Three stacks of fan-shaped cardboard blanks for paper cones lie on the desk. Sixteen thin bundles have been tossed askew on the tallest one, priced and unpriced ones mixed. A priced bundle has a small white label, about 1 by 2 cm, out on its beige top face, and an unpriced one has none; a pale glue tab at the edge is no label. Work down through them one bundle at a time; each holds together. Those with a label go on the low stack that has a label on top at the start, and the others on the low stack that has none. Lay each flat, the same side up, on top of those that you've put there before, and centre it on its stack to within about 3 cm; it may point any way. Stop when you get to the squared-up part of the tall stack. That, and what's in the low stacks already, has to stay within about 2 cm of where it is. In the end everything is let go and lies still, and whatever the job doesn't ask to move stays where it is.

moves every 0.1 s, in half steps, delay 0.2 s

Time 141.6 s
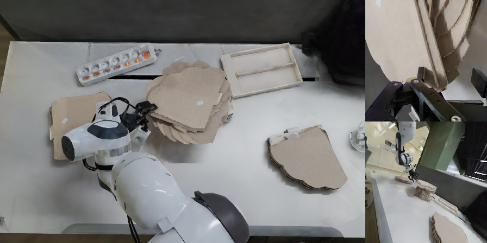C572 R475766343554566552452575454068e505649241

R472502471
R466502463
R468500464
R474500469
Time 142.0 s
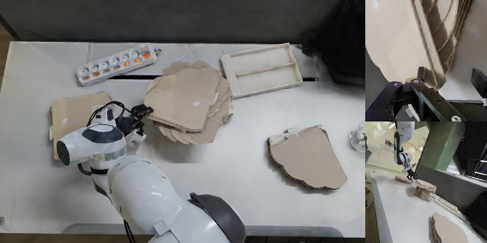C572 R471767339554566552453575454068e504649240

R478500473
R483490480
R489482485
R491464486512500489486
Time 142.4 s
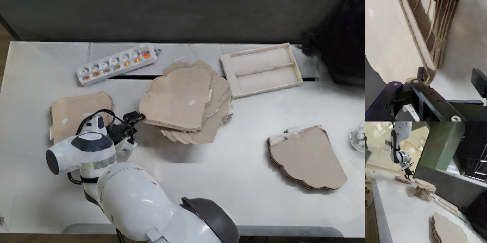C572 R465767334554566552453575454068e501649238

R490454484524500476486
R489452485536500462468
R492458493540500458478
R500474506533500468470
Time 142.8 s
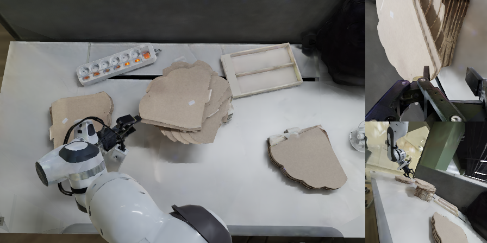C572 R463759331561553559462585463054e498649235

R502484504521500479481
R502486504508502491491
R502492504
hold
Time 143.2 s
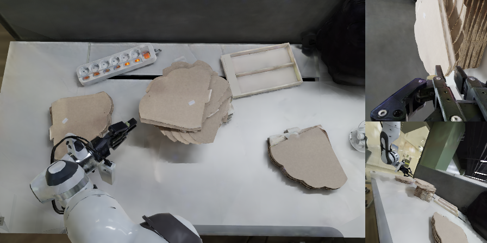C572 R463753331569526568481597482023e488656231

R503504500
hold
hold
hold
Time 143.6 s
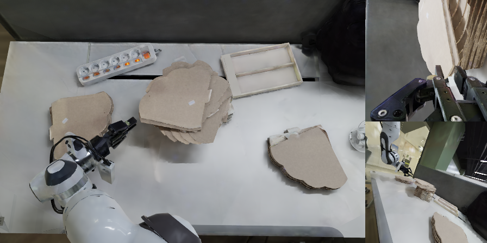C572 R463753331569525568482597482023e488657231

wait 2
R493494518
R486488538501500498500
R478504568509500492500
R477524581516500485500
R492538564517500480500
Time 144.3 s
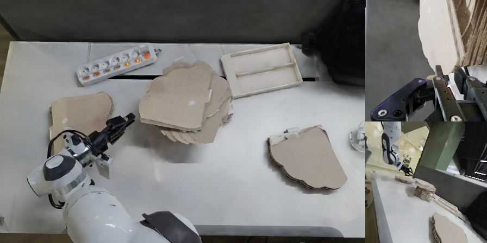C572 R461752336569525567482597483023e487660233

R506526542516500482500
R521502531511500491500
R526494534
R528496532
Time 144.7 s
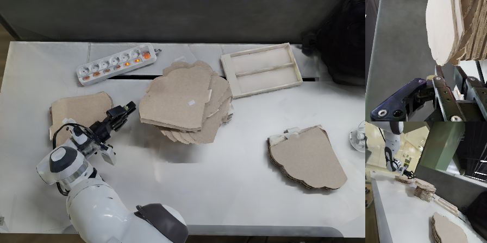C572 R461758348572510569494600493023e482677237

R526498528
R514498512
R503496503
R497494497500498500477
